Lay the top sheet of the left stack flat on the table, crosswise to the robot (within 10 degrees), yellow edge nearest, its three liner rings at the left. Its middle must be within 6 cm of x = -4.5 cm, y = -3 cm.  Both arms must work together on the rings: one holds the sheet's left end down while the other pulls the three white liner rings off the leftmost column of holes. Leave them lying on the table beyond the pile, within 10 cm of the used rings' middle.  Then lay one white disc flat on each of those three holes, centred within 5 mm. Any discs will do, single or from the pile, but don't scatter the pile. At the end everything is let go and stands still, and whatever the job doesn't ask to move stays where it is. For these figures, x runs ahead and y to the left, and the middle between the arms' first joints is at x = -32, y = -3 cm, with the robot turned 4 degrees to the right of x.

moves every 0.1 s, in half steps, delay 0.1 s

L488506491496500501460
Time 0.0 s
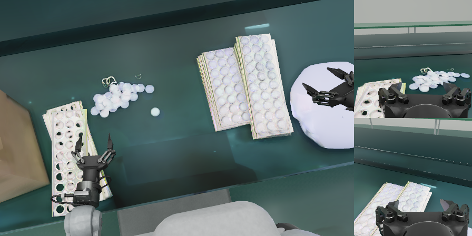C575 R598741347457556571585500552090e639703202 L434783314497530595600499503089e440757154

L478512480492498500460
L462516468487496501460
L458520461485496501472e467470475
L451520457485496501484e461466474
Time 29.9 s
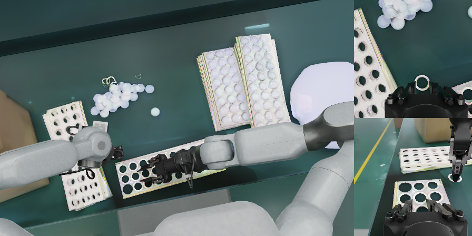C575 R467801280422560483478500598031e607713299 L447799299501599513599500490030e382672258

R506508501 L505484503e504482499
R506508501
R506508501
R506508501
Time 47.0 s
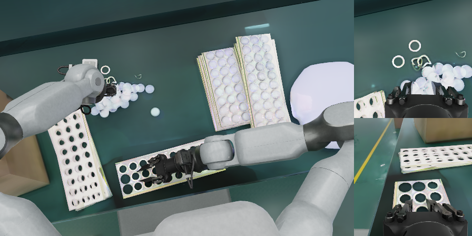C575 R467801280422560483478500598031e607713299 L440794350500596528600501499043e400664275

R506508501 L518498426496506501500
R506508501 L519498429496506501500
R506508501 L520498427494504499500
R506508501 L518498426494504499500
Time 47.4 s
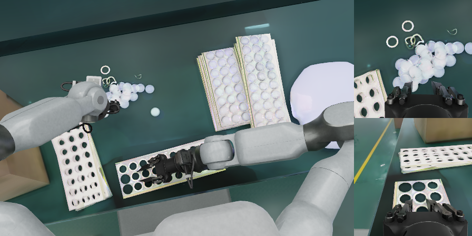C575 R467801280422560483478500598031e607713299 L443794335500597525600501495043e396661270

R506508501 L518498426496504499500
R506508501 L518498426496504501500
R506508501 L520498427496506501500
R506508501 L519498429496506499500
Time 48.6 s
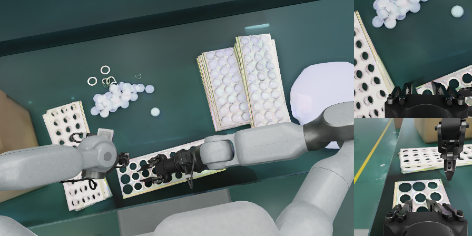C575 R467801280422560483478500598031e607713299 L452795293502599517599500487043e388660261

R506508501 L508528459e490534506
R506508501 L508524475
R506508501 L506530491
R506508501 L502524490
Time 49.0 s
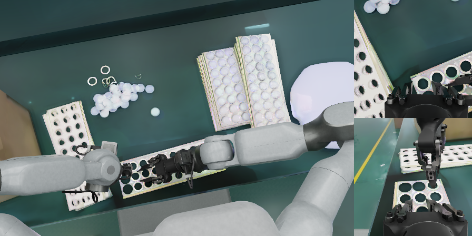C575 R467801280422560483478500598031e607713299 L454801287502599516599500487043e387666262

R506508501 L499512496
R506508501
R506508501
R506508501 L500502500500502500478
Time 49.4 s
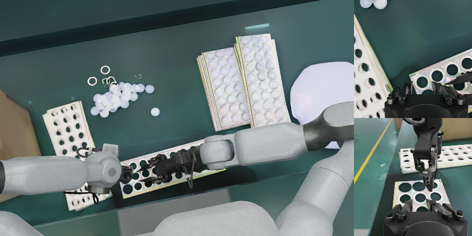C575 R467801280422560483478500598031e607713299 L454803286502599516599500487043e388668264

R506508501 L500502500500502500478
R506508501 L498502500500500502485
R506508501 L498502500498500501491
R506508501 L498502500498500500491
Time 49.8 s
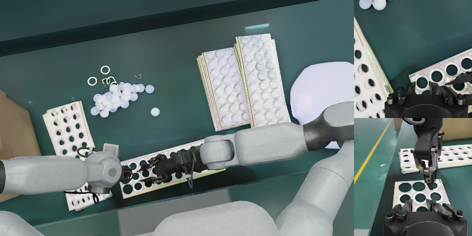C575 R467801280422560483478500598031e607713299 L454803286502599516599500486030e388667264

R506508501 L498502500500500500491
R506508501 L500494498
R506508501 L499486498
R506508501 L500462500
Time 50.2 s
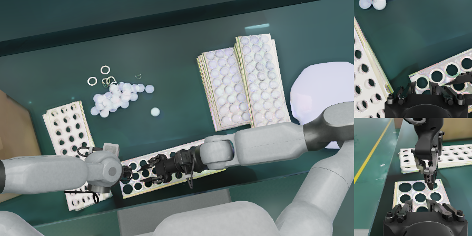C575 R467801280422560483478500598031e607713299 L454803286502599515599500486030e388667263

R506508501 L500442500
R506508501 L503458503
R506508501 L503484503e491500487
R506508501 Le493508494
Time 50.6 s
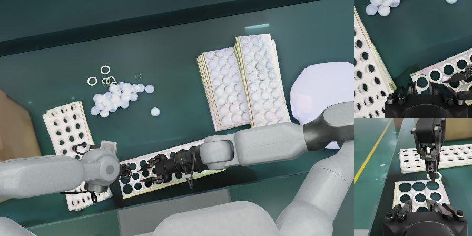C575 R467801280422560483478500598031e607713299 L454795286502599515599500486030e386662260

R506508501
R506508501
R506508501
R506508501
R506508501
R506490501 L501500515
R508474502 L499500531502498500490
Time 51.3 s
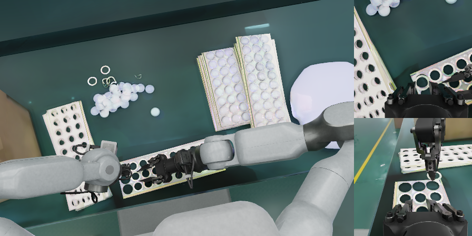C575 R467801280422560483478500598031e608712298 L454795286502599515599500486030e386663259

R525458508 L497500555504494499490
R537444517 L498498565504494499490
R552450525 L497498573504496501490
R557458526 L497498573504496501490e506514516
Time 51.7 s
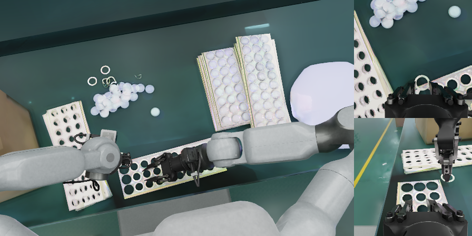C575 R473794280423561482478501597031e614707295 L454795296502598517599500488030e387663261

R559462527 L497500573504494499490e503520513
R559462527 L499500572504494499490
R559460527 L497498573504496501490
R560460525501500502500 L497498573504496499490
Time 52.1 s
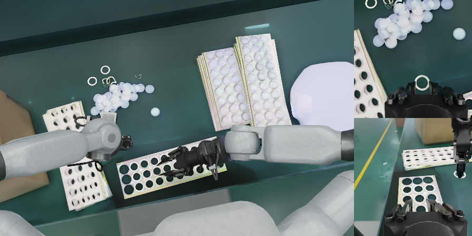C575 R485788284423561482478501597031e625701284 L454795310501598520600500491030e389666265

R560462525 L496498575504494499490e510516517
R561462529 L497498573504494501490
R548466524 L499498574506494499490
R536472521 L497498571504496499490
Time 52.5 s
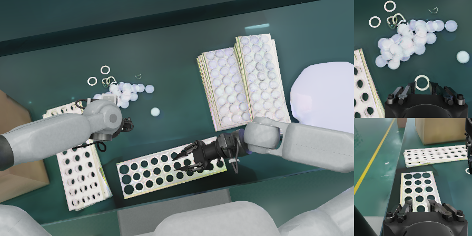C575 R498782287423561481477502597031e633696273 L454794324501597522600500494030e393667269

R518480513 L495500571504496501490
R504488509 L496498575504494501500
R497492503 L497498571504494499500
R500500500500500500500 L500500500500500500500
